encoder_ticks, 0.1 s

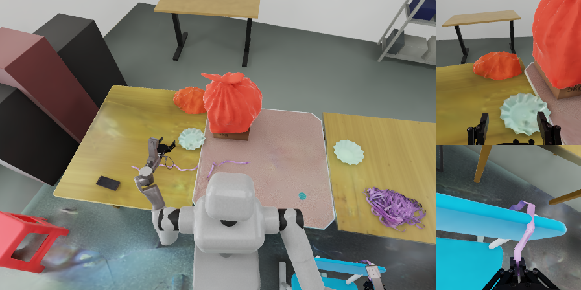R joints -67 18 80 -53 3 -32 60, -208 -711 10, 45 -32 -83, 3 -93 37, 2. L joints 5 12 -31 -127 0 47 -48, 471 338 255, 93 -26 -25, -28 -96 -4, 70. Camera -189 19 1307, 51 3 -86, 1 -100 -2
1285,2258,2955,1442,2084,1679,2736,2,2101,2189,1692,604,2048,2584,1505,70

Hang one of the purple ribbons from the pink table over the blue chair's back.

1287,2263,2946,1453,2082,1676,2732,0,2101,2189,1692,604,2048,2584,1505,70
